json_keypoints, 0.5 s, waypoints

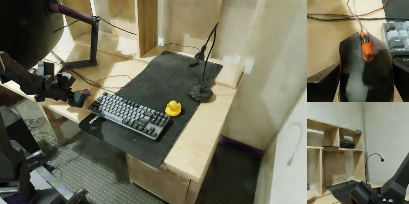R 385 225 62, 73 8 -68, 10 -99 0, 59. Camera 8 -461 622, 62 45 -64, 58 -81 0
{"arm": {"points": [296.7, 216.0, 143.2, 380.7, 264.7, 62.2, 388.6, 185.7, 61.9]}}

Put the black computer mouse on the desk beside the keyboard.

{"arm": {"points": [298.1, 211.9, 118.2, 381.8, 256.8, 36.3, 389.0, 184.2, 36.4]}}
